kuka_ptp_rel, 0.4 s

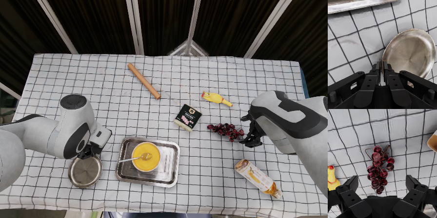R joints 0 10 -17 -139 36 141 9, 465 -345 94, 6 32 -94, -98 19 0, 85. L joints 19 11 -19 -148 14 141 51, 361 259 35, -30 10 -95, -90 30 31, 5. Camera 250 -26 858, 36 0 -93, 4 -100 2

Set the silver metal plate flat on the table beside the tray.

R: PTP_REL {A1 -0.21, A2 1.72, A3 0.52, A4 0.50, A5 2.00, A6 0.53, A7 -1.14}
L: PTP_REL {A1 -0.04, A2 0.92, A3 0.24, A4 0.03, A5 0.74, A6 0.78, A7 -0.55}
L: GRIP(0.0)
